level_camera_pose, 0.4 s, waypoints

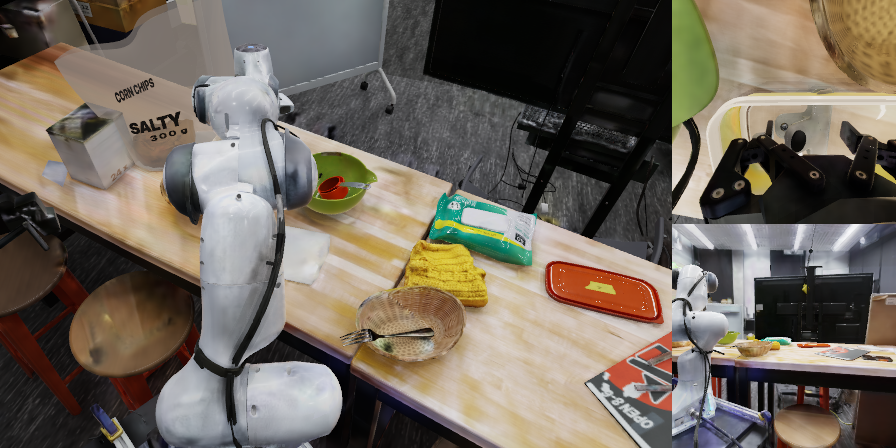R -181 813 982, -1 100 -1, -97 -1 24, 84. Camera 828, 1 72 69, 100 -2 0
R455703495499600499403499524084

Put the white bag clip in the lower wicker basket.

R456705495500600500403500523084
